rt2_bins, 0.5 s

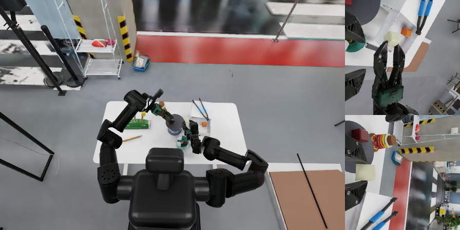R 511 -143 236, 92 16 -36, 19 -98 3, 31. L 491 -43 286, -23 -81 -54, -84 -12 53, 49. Camera -169 -22 1339, 55 -1 -83, 1 -100 2

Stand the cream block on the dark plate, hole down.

0 108 149 137 129 85 130 255 128 128 128 128 128 128 122
